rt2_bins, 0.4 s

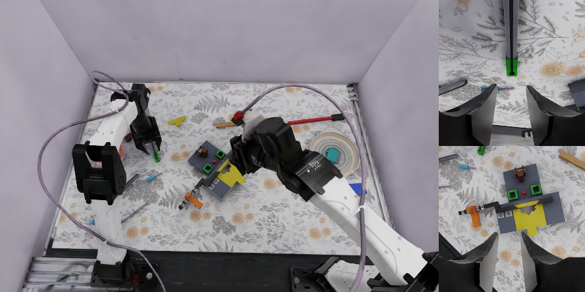R 294 -26 268, 52 59 -62, 66 -74 -15, 27. L 415 269 61, -1 -1 -100, 38 -92 1, 37. Camera -5 10 909, 46 2 -89, 2 -100 0

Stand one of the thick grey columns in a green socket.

0 128 129 128 128 128 128 181 130 129 119 130 126 128 151
